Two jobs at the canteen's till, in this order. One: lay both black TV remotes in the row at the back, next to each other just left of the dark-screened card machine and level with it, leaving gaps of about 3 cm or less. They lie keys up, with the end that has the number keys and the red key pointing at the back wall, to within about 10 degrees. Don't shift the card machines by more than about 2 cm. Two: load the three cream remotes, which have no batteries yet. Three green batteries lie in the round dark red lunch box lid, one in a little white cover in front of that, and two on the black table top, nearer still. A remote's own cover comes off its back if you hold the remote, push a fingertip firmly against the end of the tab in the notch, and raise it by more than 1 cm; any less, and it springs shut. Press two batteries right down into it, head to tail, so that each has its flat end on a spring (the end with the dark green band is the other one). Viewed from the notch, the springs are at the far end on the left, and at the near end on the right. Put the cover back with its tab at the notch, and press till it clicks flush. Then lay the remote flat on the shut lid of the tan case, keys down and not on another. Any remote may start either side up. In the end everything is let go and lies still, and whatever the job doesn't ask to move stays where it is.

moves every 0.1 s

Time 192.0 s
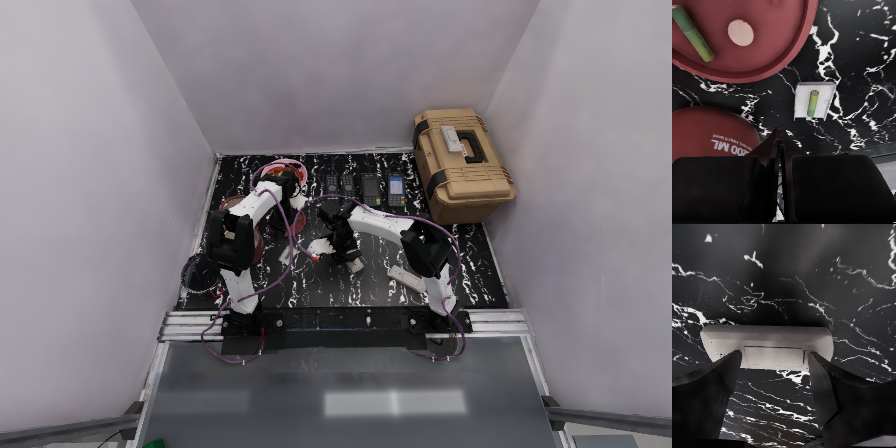C560 R507732354484598485447504585065 L450724367498600494586499449000

R520521480500499495500
R522522478500500494500
R524522478500500493500
R526523476501500492500
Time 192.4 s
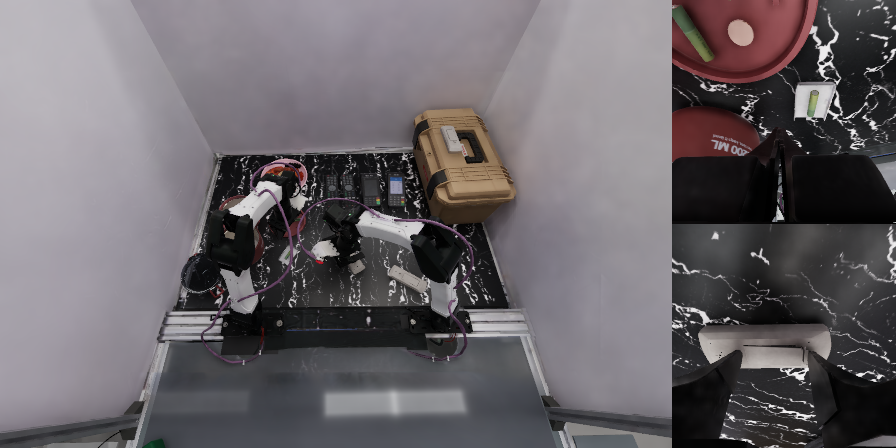C560 R509731352477597491447495585064 L450724367498600494586499449000

R528524474501500492500
R527524475499501490500
R527525476498501490500
R527526477497501489500
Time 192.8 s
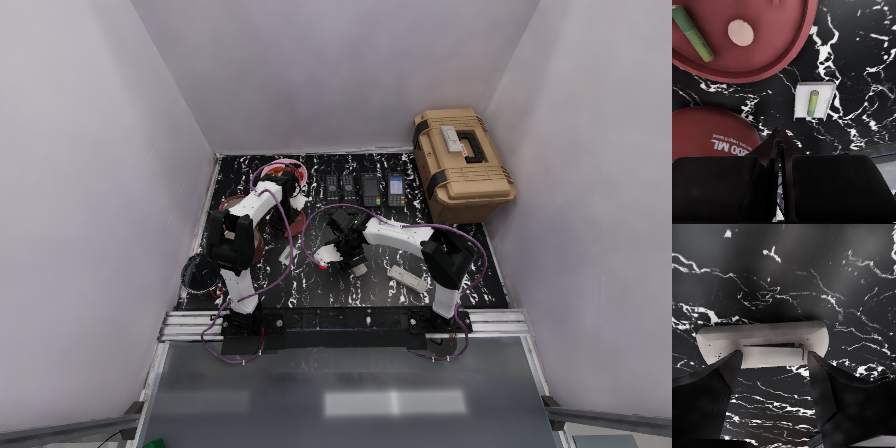C560 R511731350474596497447488584064 L450724367498600494586499449000

R528526476497501489500
R529527475496501488500
R530527474497502488500
R531527473497502489500
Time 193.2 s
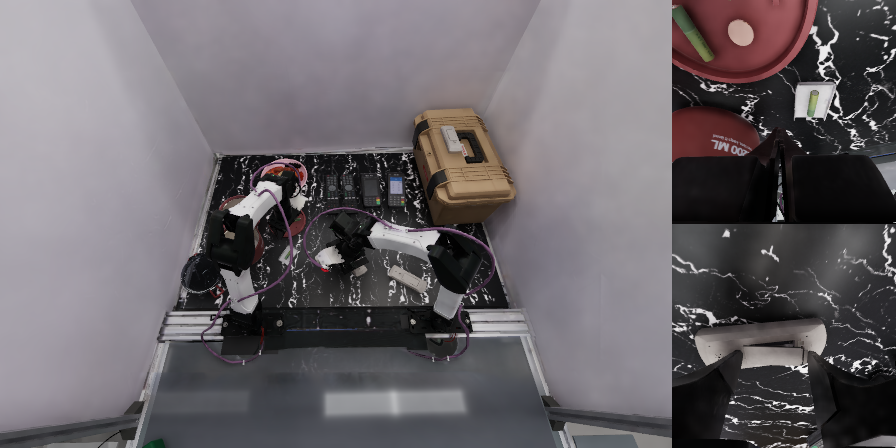C560 R511730350470595503448481583064 L450724367498600494586499449000

R531527473496502488500
R530527474494502487500
R530529475491502485500
R529529475490502485500
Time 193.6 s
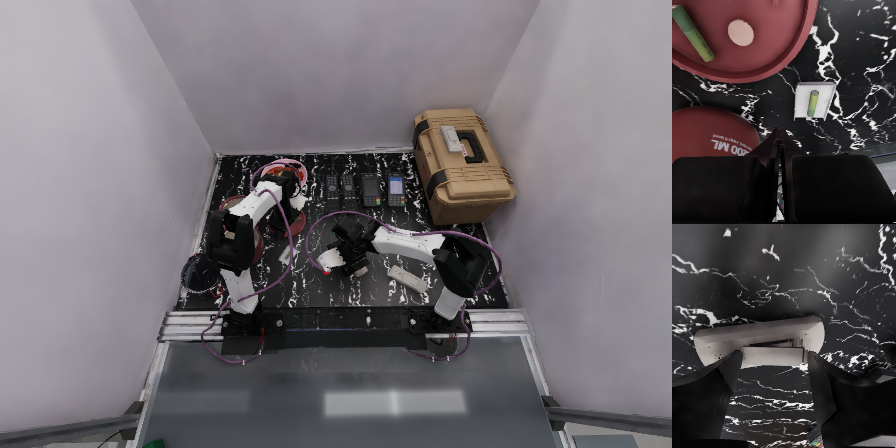C560 R511730349468595507448477582064 L450724367498600494586499449000

R529529475490502485500
R529529475490502485500
R529529475490502485500
R529529475490502485500
R529529475490502485490
R529529475490502485490
R530529474490501485492
R530529474490501485493
R530529474490501485493
R530529474490501485493
R530529474490501485490
